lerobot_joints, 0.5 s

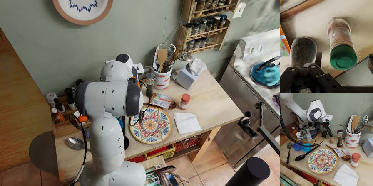R joints -19 14 -3 -127 -15 158 35, 571 -244 127, 21 -22 -95, 71 70 0, 68. Camera -236 -39 1126, 59 -18 -79, -29 -96 0
{"j1.pos": -19.2, "j2.pos": 13.8, "j3.pos": -3.1, "j4.pos": -126.9, "j5.pos": -15.0, "j6.pos": 157.7, "j7.pos": 35.2, "grip.pos": 77}

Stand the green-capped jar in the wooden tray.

{"j1.pos": -19.1, "j2.pos": 18.3, "j3.pos": -3.9, "j4.pos": -124.5, "j5.pos": -15.8, "j6.pos": 160.0, "j7.pos": 36.2, "grip.pos": 77}
